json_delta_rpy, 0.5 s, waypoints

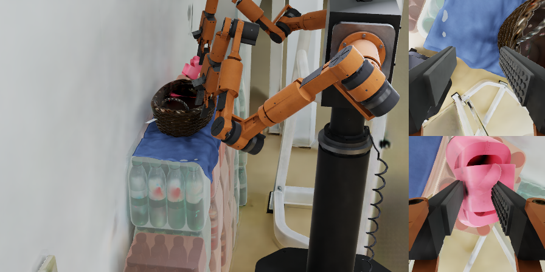R 539 -588 348, 20 -13 -97, 38 -90 20, 31. L 446 -26 402, 26 -28 -92, 44 -82 37, 47. Camera 154 1774 1264, 14 -87 -47, -99 -16 0

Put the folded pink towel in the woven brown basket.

{"right": {"position": {"x": -7.3, "y": 93.0, "z": 91.9}, "rotation": {"roll": -7.1, "pitch": -10.5, "yaw": 26.1}, "grip": 0.00}, "left": {"position": {"x": -0.1, "y": 0.0, "z": 0.0}, "rotation": {"roll": 0.0, "pitch": 0.1, "yaw": 0.2}, "grip": 0.66}}
